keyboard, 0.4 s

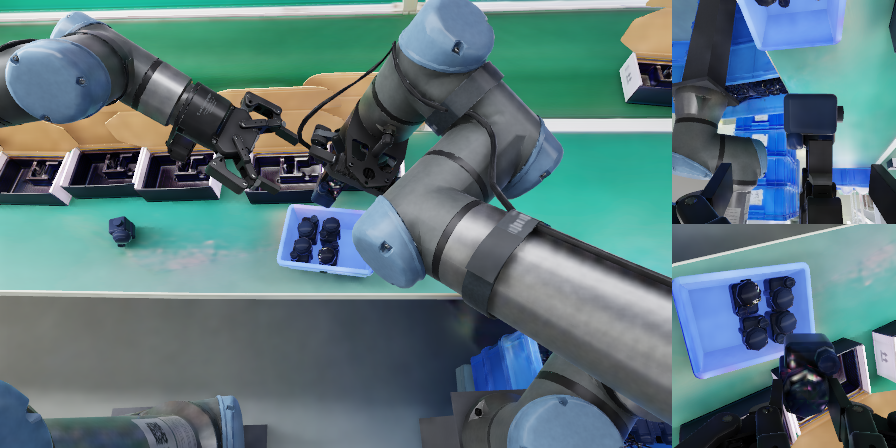R -27 525 351, -39 91 11, -88 -40 24, 32. L -98 490 349, 78 58 -23, 28 0 96, 88. Camera 772, -5 89 45, 100 6 0

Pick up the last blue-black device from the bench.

R> d26 f86 w3 k4 q6 l18 x31
